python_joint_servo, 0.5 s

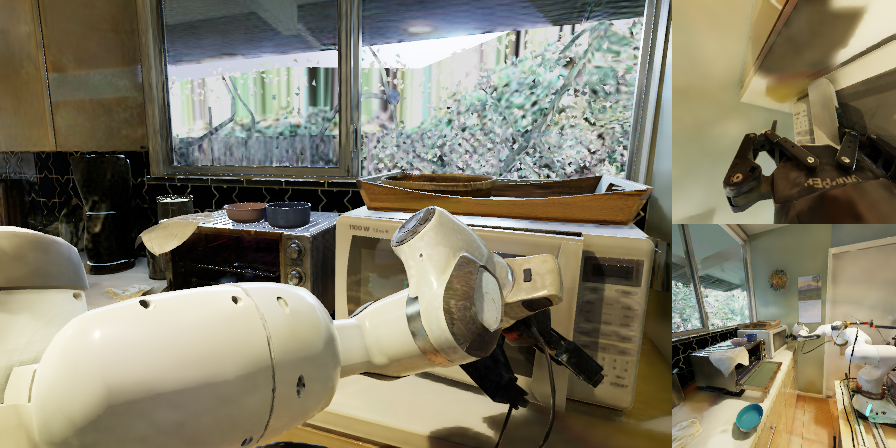R joints -81 76 73 -63 -102 142 45, 674 -641 121, 52 -54 -66, 74 67 4, 88. Camera 27 -604 434, 86 47 -18, 48 -88 -1
arm.servo_j([-1.407, 1.334, 1.281, -1.102, -1.777, 2.474, 0.790])
arm.gripper.move(0.088)

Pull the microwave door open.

arm.servo_j([-1.528, 1.232, 1.252, -1.292, -1.848, 2.423, 0.978])
